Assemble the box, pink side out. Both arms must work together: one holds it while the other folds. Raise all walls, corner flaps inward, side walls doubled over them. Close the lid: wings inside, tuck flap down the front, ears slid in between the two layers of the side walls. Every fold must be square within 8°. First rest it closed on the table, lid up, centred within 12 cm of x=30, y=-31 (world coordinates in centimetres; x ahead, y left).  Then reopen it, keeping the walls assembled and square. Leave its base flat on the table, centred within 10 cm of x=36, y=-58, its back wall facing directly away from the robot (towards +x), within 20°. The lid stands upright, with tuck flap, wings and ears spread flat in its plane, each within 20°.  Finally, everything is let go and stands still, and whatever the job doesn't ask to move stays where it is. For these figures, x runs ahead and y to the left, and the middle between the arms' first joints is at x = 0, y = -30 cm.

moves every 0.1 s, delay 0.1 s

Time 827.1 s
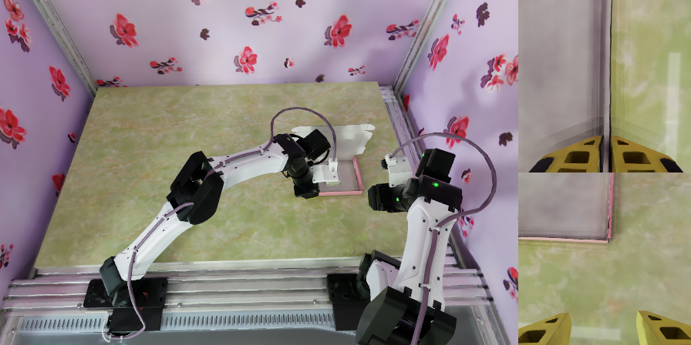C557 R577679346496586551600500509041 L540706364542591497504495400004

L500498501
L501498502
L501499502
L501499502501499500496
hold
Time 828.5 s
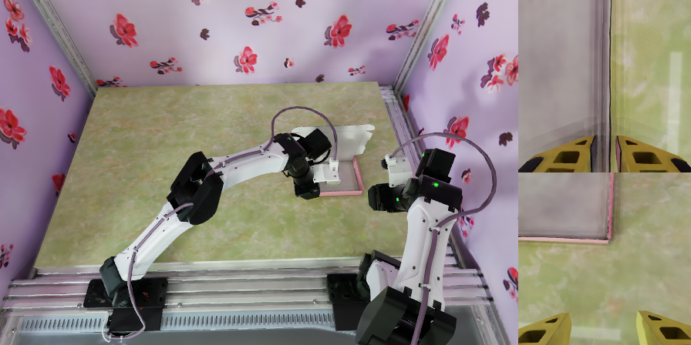C557 R577679346496586551600500509041 L540705364541591498504496400014

L500501500500500499491
hold
hold
hold
L499501499
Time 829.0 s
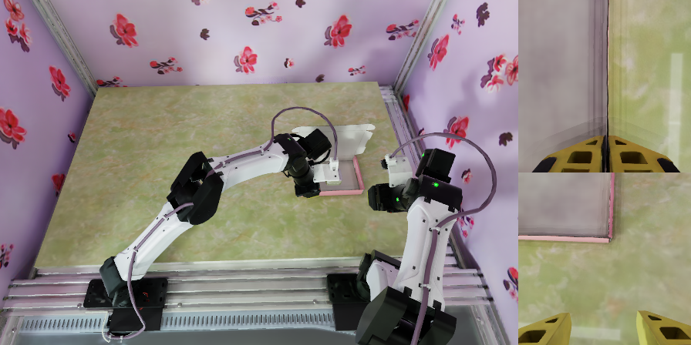C557 R577679346496586551600500509041 L541705365542591499504497400002

L498501498499500500505
L498501498499500500505
L498500499499500500505
L502493501
L503491502
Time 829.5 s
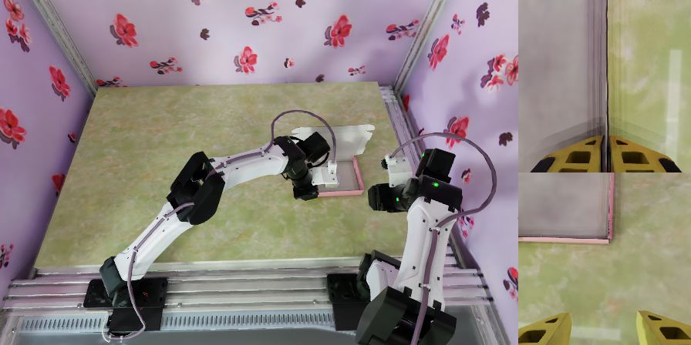C557 R577679346496586551600500509041 L540708364540592498504496400004

L504491502
L503491502500500498506
L503491502500500498506
L503492501
L502493500
L501496499
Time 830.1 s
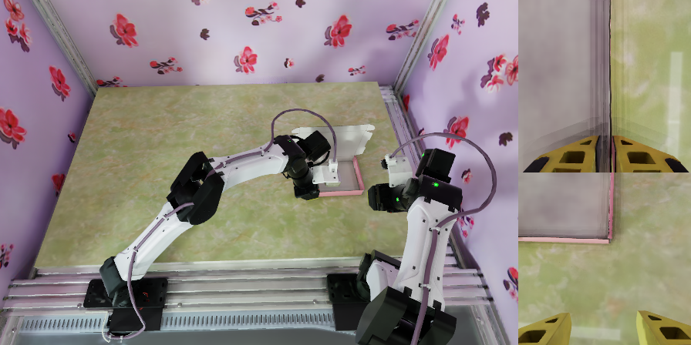C557 R577679346496586551600500509041 L540707364542591498504496400009

L500497498
L499499498499500501512
L498500498499500501512
L498500499500500501507
L499502499
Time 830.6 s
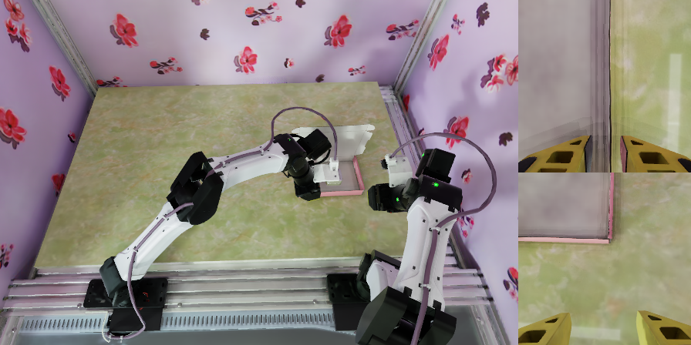C557 R577679346496586551600500509041 L541705364542591498504496400020

L499502499
L499502500
L499502500500500501518
L499501500500500500518
L499501500500500500509
hold
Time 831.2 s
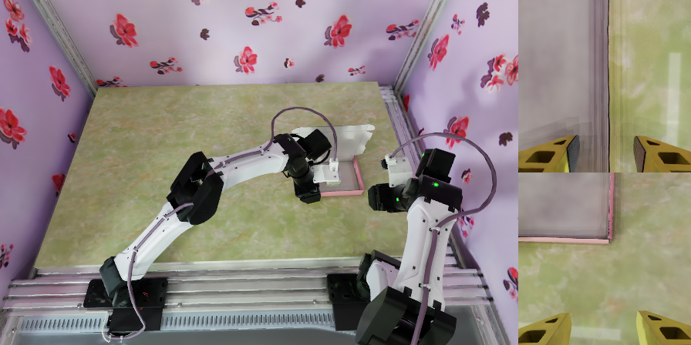C557 R577679346496586551600500509041 L541706364542591498504496400038

hold
hold
L500501500500500500510
L500501500500500500510
L500501500500500500506
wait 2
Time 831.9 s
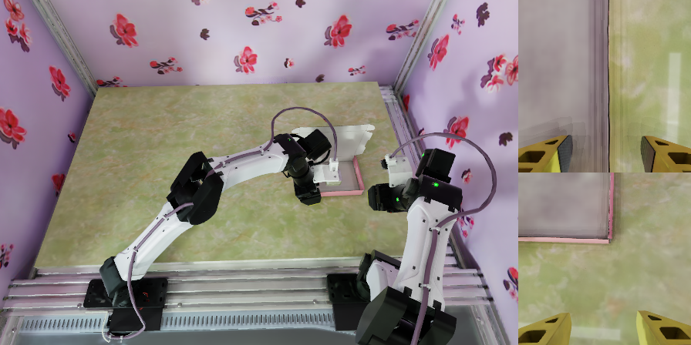C557 R577679346496586551600500509041 L540706364541591498504495400047

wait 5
L500498501
L499496501
L498490500
L496484500
L495478499
L494472499
L492465499
L492460500
L487457499
L482458498
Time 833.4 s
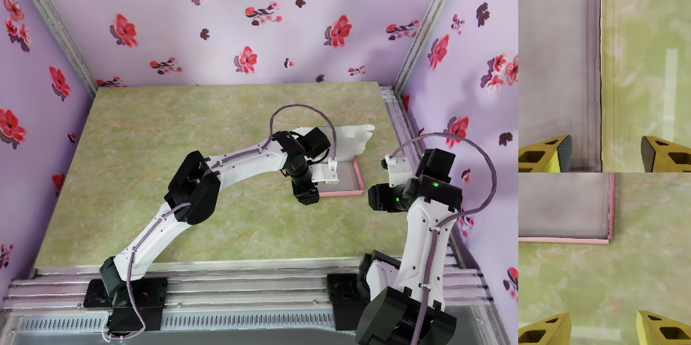C557 R577679346496586551600500509041 L538702363540592497504495400047

L474462495
L470467493
L469471492
L470472493
L472471493502502498500
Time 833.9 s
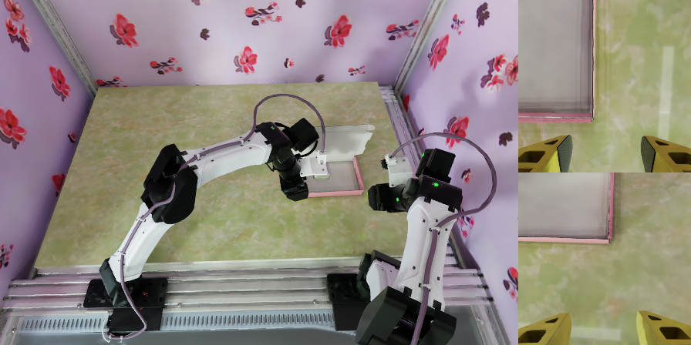C557 R577679346496586551600500509041 L528691360539592497506494400047

L473470494502502497500
L477471495502502497500
L480475496502502497500
L486481497502502497500
L491488497501502498500
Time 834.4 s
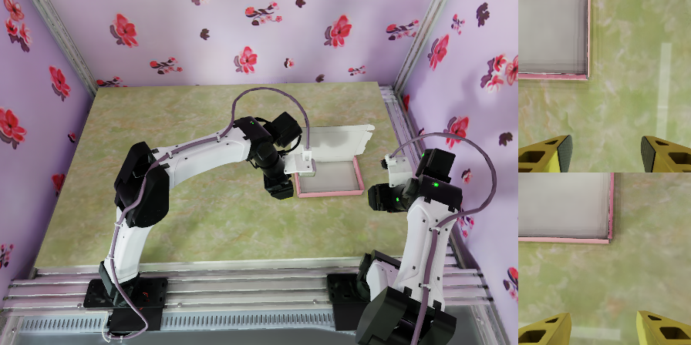C557 R577679346496586551600500509041 L518683357540591498506495400047

L496491499501502498500
L498492501501502498500
L499492501
L499491502
L499491501
L499492501
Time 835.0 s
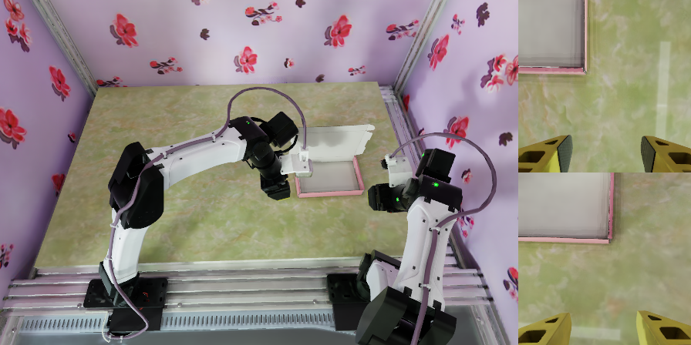C557 R577679346496586551600500509041 L517683356540591497505495400047

L499493501
L500496500
hold
hold
hold
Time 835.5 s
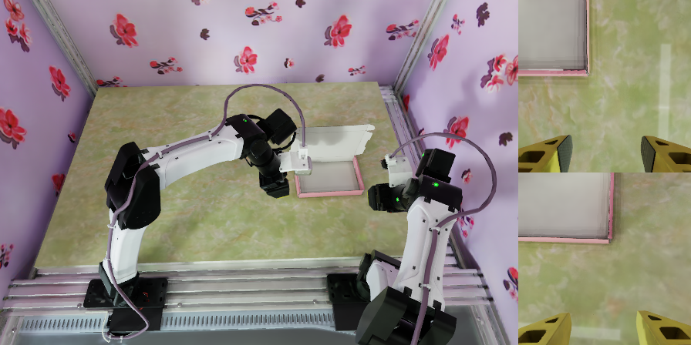C557 R577679346496586551600500509041 L516680357542591498504496400047

hold
hold
hold
hold
hold
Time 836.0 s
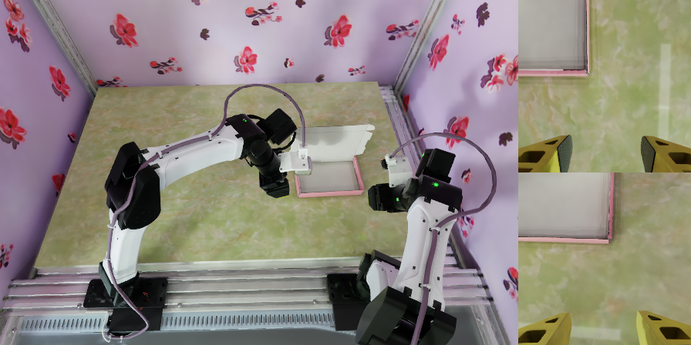C557 R577679346496586551600500509041 L516680357542591498504496400047

hold
hold
hold
hold
hold
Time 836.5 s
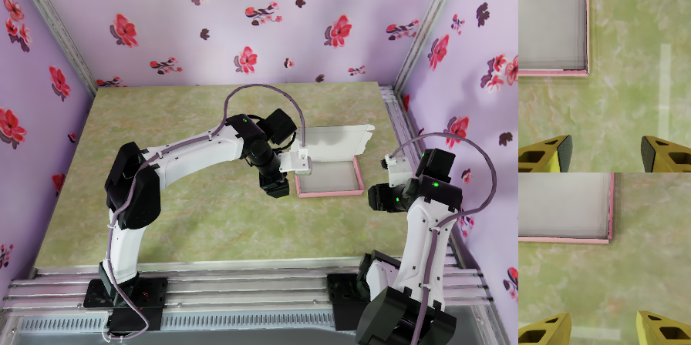C557 R577679346496586551600500509041 L516680357542591498504496400047

done
